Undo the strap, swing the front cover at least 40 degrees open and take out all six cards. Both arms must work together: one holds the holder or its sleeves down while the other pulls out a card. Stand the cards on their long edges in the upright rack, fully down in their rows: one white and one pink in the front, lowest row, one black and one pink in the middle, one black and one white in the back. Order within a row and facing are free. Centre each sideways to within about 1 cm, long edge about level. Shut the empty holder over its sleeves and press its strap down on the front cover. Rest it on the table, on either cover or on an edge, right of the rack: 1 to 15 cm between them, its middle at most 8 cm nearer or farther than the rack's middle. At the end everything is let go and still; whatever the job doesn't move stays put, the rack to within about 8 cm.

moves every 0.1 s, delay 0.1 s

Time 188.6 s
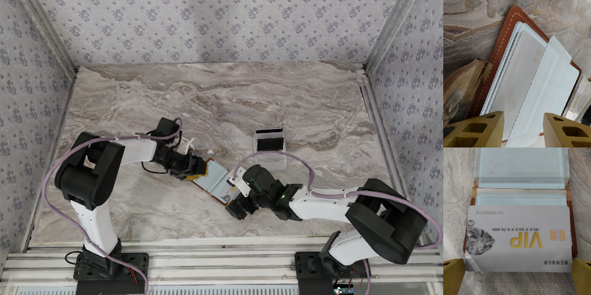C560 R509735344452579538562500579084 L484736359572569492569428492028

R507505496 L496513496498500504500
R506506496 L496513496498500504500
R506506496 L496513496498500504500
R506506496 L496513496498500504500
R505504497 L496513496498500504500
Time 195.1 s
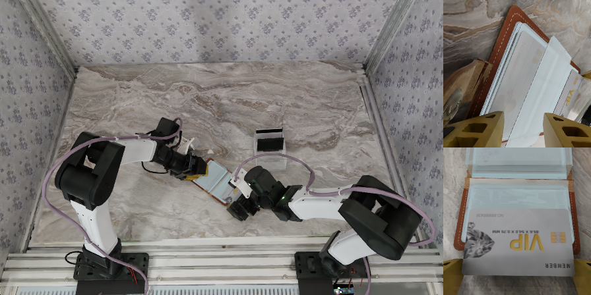C560 R510738344452579538561500579084 L484736359572569492569428492028

R501501499500500499495 L496513496498500504500
R501501499500500499507 L496513496498500504500
L496513496498500504500
L496513496498500504500
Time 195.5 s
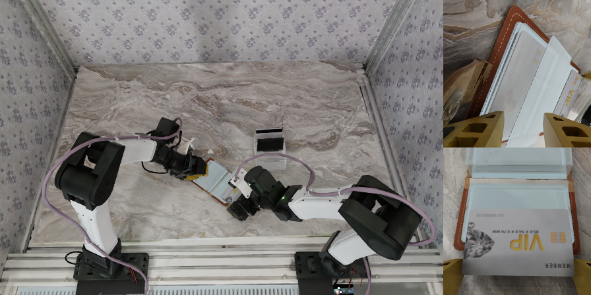C560 R510738344452579538561500579084 L484736359572569492569428492028

L496513496498500504500
R501498500 L497508496498500504500
R501496500 L498504496498500504500
R501495499 L498501495498500504500
R501493500 L499498495498500504500
R501492500 L500496496498500504500
R500490500 L501493496499500504500
R499489501 L500490496499500503500
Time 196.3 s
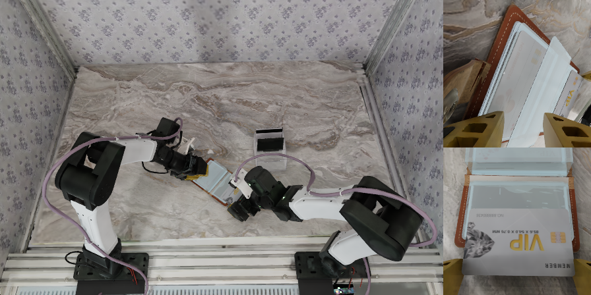C560 R511738344452580537561500579084 L484736359571569492569428492028

R498489501 L499490496499500503500
R497489503 L498490497498499503500
R496489503 L498490497498499503500
R496489504 L498489497
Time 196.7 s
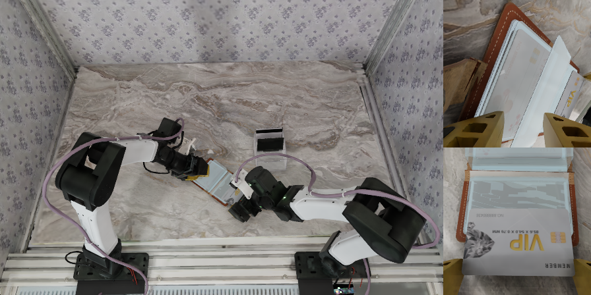C560 R512738343453581536561500579084 L485736359571570492570429492028

R496489504 L498490497
R496489504 L498489497
R496490504 L498490499
R496492504 L500490502
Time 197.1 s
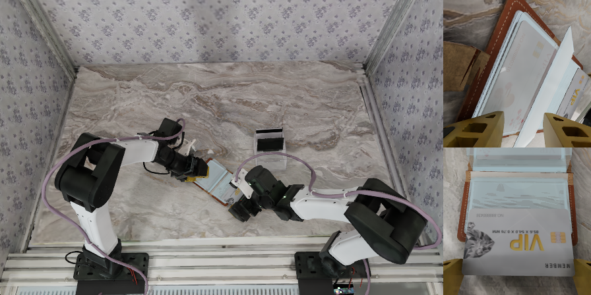C560 R511737343453581536561500579084 L484736357569572490572431494028

R497495502 L502491504
R498498501 L502492504502500497500
R499499501 L502495503502500498500
R499499501 L502497503
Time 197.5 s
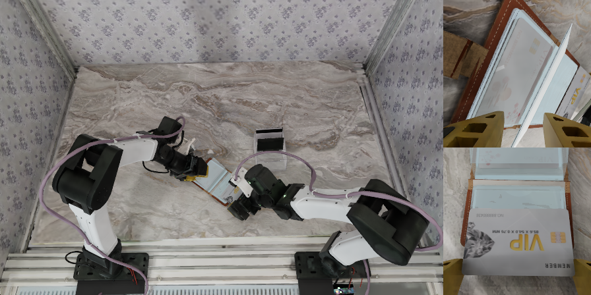C560 R511736344453580537561500579084 L484734358568573490573431494028

R499499501 L501498502
R499499501 L501499502
L501499502
L501499502
R499499501
R499499501
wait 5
R497498502 L509493497500502499514
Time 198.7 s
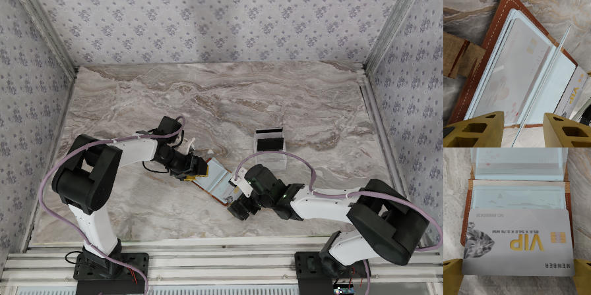C560 R511736344453580537561500579084 L484734358568572490572431494028

R495497504 L517488495501504499514
R494497505 L522486492500504499508
R494499504 L524487488
R496503502 L521490486
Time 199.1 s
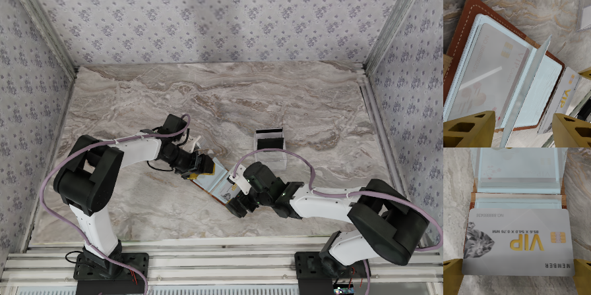C560 R509733346451578538561500579084 L489731357569571490571430490041

R497505501498501498500 L520491487
R497502501497501497500 L513493493
R498497501497500497500 L507495499
R498493501497500496500 L502498503502497502500
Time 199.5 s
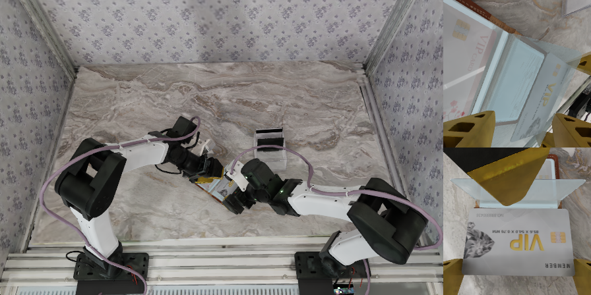C560 R506730348449576540561500579084 L495729353569571486570429491041

R500494499496500495500 L501499503502498502500
R504495496496501495500 L501500503503498502500
R506496494496501496500 L500501503503499502500
R507494493496501496500 L500501502
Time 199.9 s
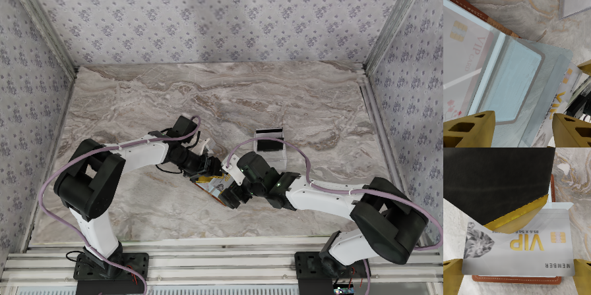C560 R504725350449577539561500579084 L495728353569571487571430492041

R506492494497500496500 L499502502
R503491496497500497500 L499502501
R501490498498500498500 L498504501
R500490499 L497505501
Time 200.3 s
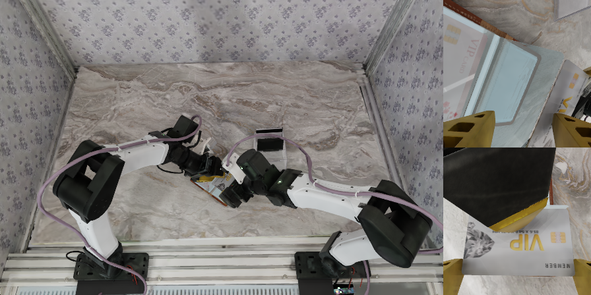C560 R505723349452579538562500579084 L496727353570571488570429490042

R497489500 L496505501
R495487501 L496506501
R494486503 L497505500
R492485504 L496506500
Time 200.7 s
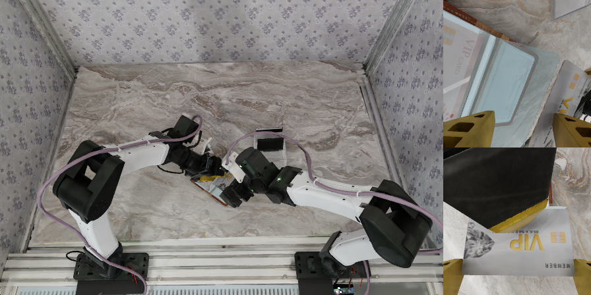C560 R505722349454581537562499579084 L496726353570570488569429490042

R490485505501500503500 L496506500
R490485505501500503500 L496506500
R490486505502500504500 L496507500499499503500
R489487505502500504500 L495507499499499503500
